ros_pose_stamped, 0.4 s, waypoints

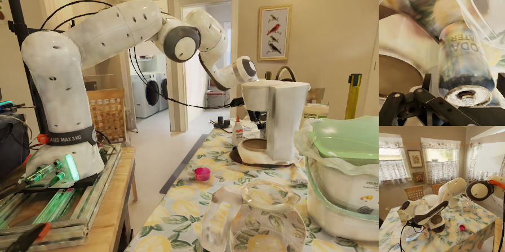R 730 263 96, 22 -41 -89, 88 48 0, 84. Camera 260 -633 383, 12 96 -27, 99 -14 -4
pose: {position: {x: 0.7301, y: 0.2633, z: 0.0964}, orientation: {x: 0.494, y: 0.836, z: -0.123, w: 0.205}}
gripper: {position: 0.0842}

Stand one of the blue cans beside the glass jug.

pose: {position: {x: 0.7306, y: 0.2637, z: 0.0966}, orientation: {x: 0.496, y: 0.835, z: -0.122, w: 0.206}}
gripper: {position: 0.0817}
